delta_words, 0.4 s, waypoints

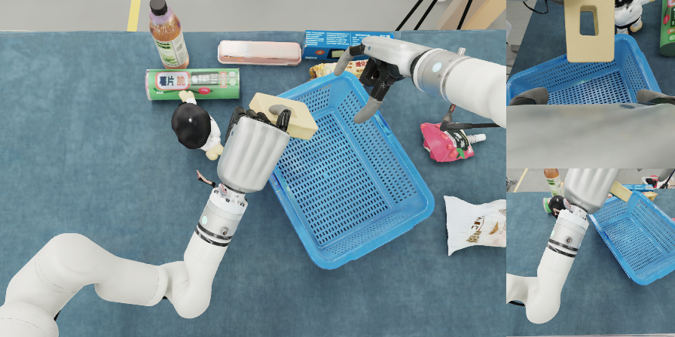R 173 599 299, -58 74 -33, -21 26 94, 94, tips -15 75 137, -26 159 141, -30 80 95, -44 83 74, -59 83 63. L 37 598 256, 27 56 78, 46 -79 40, 19, tips -3 98 114, 16 121 145, 25 82 91, 38 85 75, 54 87 61. Camera 841, 2 96 27, 100 -2 0

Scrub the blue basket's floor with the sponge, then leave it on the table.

R left 50 up 17 near 4 tipnear 3 ccw 1 tipleft 4 open 7t500500500i500500500 L right 0 tipaway 0 close 19t500500500
